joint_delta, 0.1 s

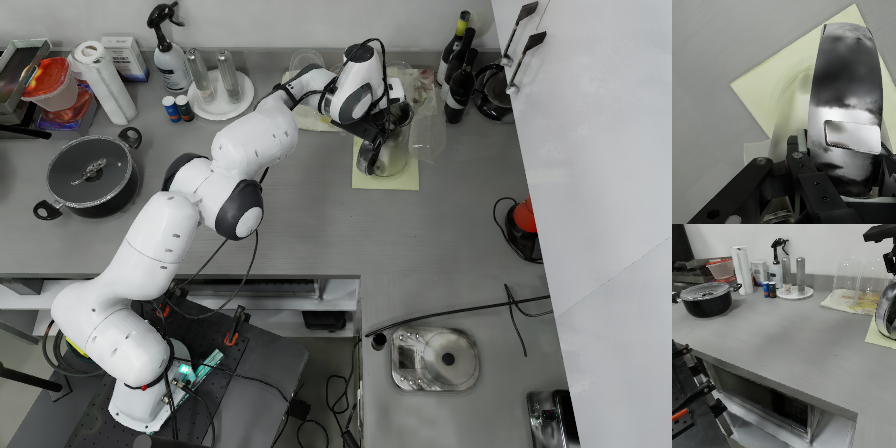R joints -15 58 -8 -53 -2 120 -2, 773 -293 195, 10 -17 -98, 27 95 -14, 39. Camera -71 -490 1360, 42 16 -89, 36 -93 0

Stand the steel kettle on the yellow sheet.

R499509500511501495503462
